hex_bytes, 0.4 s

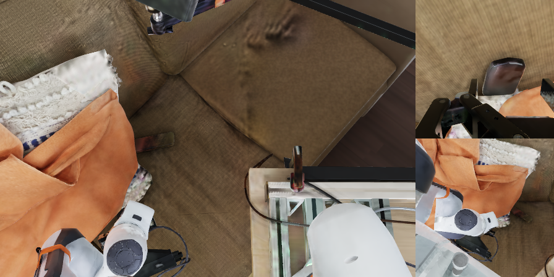R -209 1226 225, -15 92 35, -92 0 -39, 76. Camera 1424, 0 93 36, 100 0 0

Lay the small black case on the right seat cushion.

80B7F088A81F7FA82C316
